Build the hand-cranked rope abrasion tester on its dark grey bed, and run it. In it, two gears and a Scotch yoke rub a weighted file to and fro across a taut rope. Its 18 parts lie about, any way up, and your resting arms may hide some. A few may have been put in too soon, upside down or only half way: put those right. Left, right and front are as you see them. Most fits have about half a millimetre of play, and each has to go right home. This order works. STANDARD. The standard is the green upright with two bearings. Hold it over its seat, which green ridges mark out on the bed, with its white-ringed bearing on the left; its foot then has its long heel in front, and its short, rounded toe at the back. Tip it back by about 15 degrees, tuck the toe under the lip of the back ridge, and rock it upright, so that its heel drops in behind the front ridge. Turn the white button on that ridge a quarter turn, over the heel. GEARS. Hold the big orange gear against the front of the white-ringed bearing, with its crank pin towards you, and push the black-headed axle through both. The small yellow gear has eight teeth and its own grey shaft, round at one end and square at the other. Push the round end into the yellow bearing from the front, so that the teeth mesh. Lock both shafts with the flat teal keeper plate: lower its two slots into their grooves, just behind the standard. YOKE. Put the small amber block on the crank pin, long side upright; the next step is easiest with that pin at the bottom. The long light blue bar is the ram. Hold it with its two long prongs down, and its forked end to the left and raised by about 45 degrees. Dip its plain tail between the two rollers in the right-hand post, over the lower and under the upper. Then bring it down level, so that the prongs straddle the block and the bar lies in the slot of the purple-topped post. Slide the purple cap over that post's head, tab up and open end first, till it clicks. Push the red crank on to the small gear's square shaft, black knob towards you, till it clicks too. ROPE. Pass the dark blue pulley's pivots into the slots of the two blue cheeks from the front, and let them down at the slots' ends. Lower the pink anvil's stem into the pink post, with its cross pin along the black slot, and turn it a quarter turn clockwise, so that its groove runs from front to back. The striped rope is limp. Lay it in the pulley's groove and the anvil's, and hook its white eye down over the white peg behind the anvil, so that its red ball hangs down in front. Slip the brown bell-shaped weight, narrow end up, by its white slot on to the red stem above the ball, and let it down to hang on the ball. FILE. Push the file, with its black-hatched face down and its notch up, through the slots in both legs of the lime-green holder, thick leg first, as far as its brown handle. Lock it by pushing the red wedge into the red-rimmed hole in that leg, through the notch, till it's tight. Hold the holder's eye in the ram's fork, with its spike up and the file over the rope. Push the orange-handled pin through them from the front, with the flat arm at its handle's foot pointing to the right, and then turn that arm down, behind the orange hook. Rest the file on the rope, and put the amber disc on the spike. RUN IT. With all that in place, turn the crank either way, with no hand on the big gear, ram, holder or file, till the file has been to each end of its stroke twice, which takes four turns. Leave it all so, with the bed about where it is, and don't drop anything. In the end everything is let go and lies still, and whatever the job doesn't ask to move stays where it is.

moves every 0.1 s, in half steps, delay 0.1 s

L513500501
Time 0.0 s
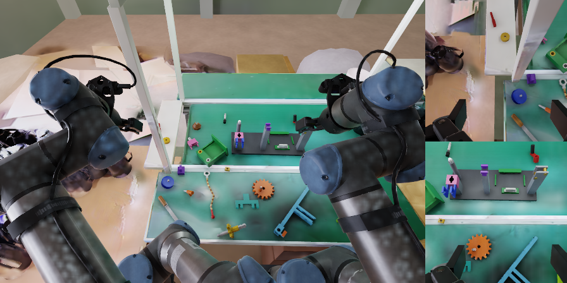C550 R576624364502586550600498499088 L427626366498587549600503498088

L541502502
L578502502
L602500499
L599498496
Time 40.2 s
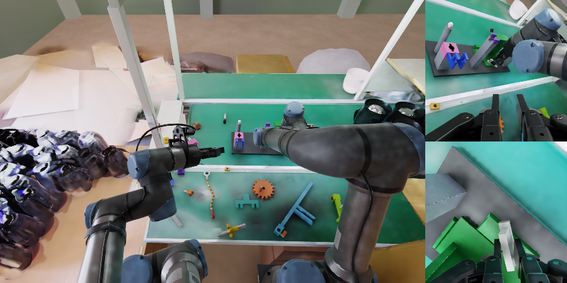C550 R592724430511598517419519445016 L505656370573545552568441456020

R500502500504540518495
R500502500504540518495
R500500500506540517500
R500500500507540515500
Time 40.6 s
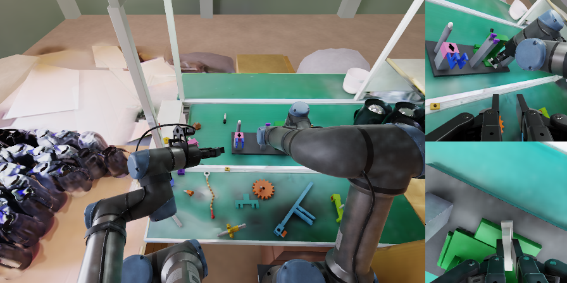C550 R592724431505598518406510467011 L505656370573545552568441456020

R500502498509542512500
R502502498509542512500
R502500498509542512500
R502498498511540512500
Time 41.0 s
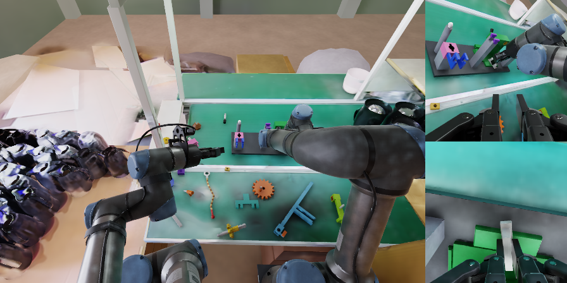C550 R592725431502597522400504493011 L505656370573545552568441456020

R500496498511540512500
R500496498508526507500
R500498500503512504500
hold
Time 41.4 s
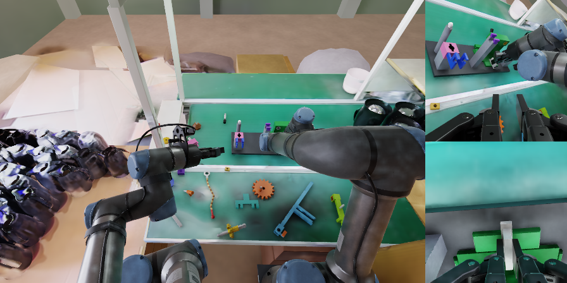C550 R592725430502596527401499510011 L505656370573545552568441456020

hold
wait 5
R500498498500500500511
R500498498500500500511
R500500500500500500511
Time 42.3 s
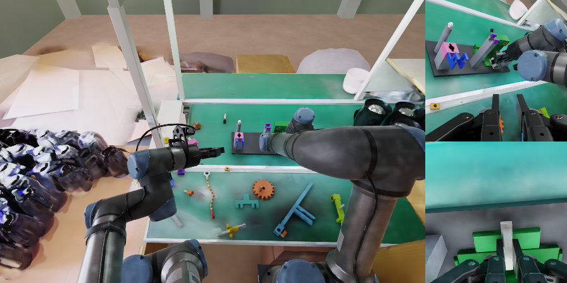C550 R592724430502596527401499511021 L505656370573545552568441456020

hold
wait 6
R499480496
R500460492
R500442488
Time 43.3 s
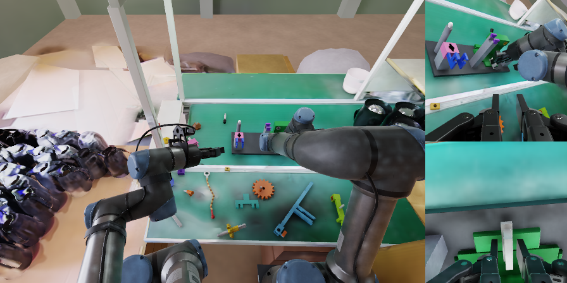C550 R592722430502596526401499511022 L505656370573545552568441456020

R500440490
R499460494
R500480498
hold
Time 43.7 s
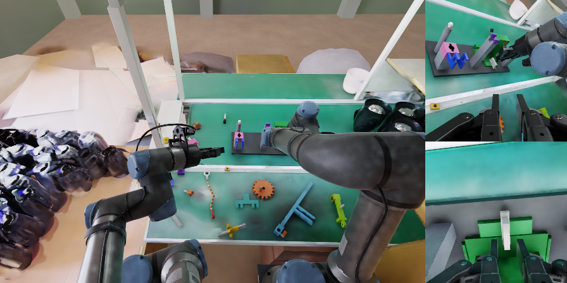C550 R592715428502596527401499511022 L505656370573545552568441456020

hold
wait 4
R495480505500498500500
R486436513498494500500
R478390521498490498500
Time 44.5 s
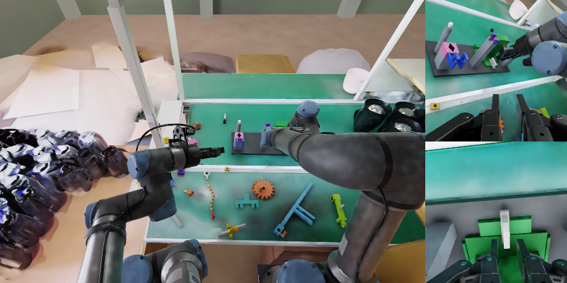C550 R591708429501597526400499509022 L505656370573545552568441456020

R479394517498490498500
R488440509
R496484503
hold
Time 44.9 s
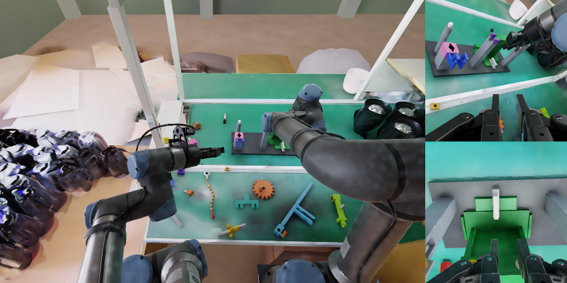C550 R589698431501597525400499505022 L505656370573545552568441456020

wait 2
R493486504500496500500
R470448512496486501500
R442396518494474499500
R420354517491464498500
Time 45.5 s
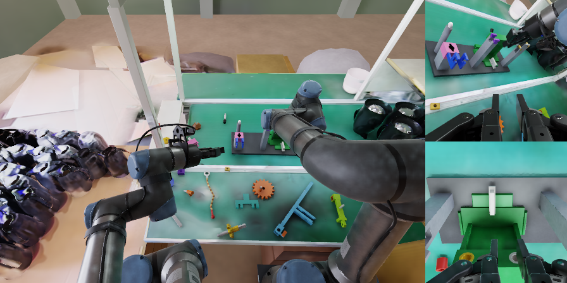C550 R582686433498597523400499495022 L505656370573545552568441456020

R415340505491462498500
R425354493491466498500
R450396488496476499500
R478452490498488498500
